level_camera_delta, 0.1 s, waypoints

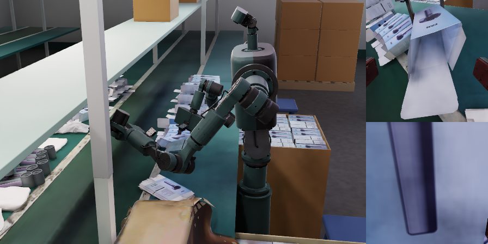R 1 754 1802, -31 94 -13, -71 -14 69, 59. L -113 703 1675, 53 44 72, 65 33 -68, 86. Camera 857, 0 34 94, 100 0 0

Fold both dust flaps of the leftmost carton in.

R500500499500500500495 L514514513503501503500
